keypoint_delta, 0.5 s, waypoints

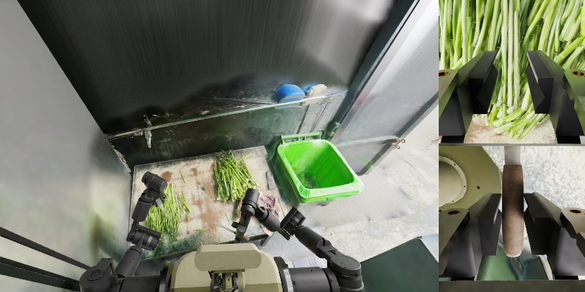R 124 1150 328, 0 100 1, 45 -1 89, 19. L -351 1165 514, -6 100 7, -82 -1 -57, 26. Camera 1245, 1 77 64, 100 -1 0

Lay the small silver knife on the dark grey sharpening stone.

R524487641484500525502499499 L500500500496500498504500503
